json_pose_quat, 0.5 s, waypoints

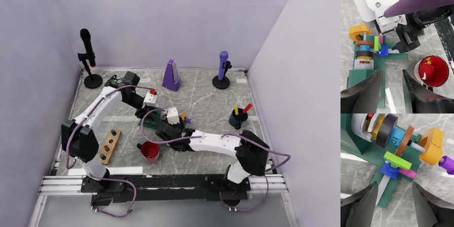R 249 -35 115, 81 5 -59, 18 -97 17, 56. L 269 60 225, -24 -83 -51, -96 27 1, 35. Camera -165 17 978, 51 -4 -86, -2 -100 3
{"right": {"position": [0.249, -0.035, 0.115], "rotation": [0.034, 0.884, 0.117, 0.451], "gripper": 0.056}, "left": {"position": [0.269, 0.060, 0.225], "rotation": [0.396, 0.527, -0.692, 0.295], "gripper": 0.035}}

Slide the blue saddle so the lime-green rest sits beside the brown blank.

{"right": {"position": [0.256, -0.026, 0.068], "rotation": [0.055, 0.903, -0.097, 0.414], "gripper": 0.060}, "left": {"position": [0.269, 0.060, 0.224]}}
